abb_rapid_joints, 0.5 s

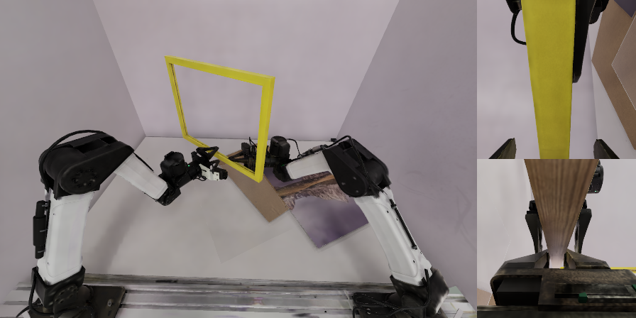R joints 32 142 91 50 -60 90, 420 34 140, -4 100 -1, 3 1 100, 15. L joints -31 123 52 71 10 90, 447 97 141, 76 -65 -1, -1 1 -100, 64. Camera -89 6 590, 76 0 -66, 2 -100 1
T_ROB_R: MoveAbsJ [31.9,141.8,90.8,50.3,-60.5,90.5], vmax, fine, tool0;
T_ROB_R: g_MoveTo 15.0;
T_ROB_L: MoveAbsJ [-31.3,123.2,51.6,71.3,9.7,90.0], vmax, fine, tool0;
T_ROB_L: g_MoveTo 63.9;

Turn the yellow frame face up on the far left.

T_ROB_R: MoveAbsJ [32.0,141.7,90.4,50.5,-60.3,90.6], vmax, fine, tool0;
T_ROB_R: g_MoveTo 0.0;
T_ROB_L: MoveAbsJ [-31.6,123.8,53.1,69.6,9.2,89.7], vmax, fine, tool0;
T_ROB_L: g_MoveTo 0.0;
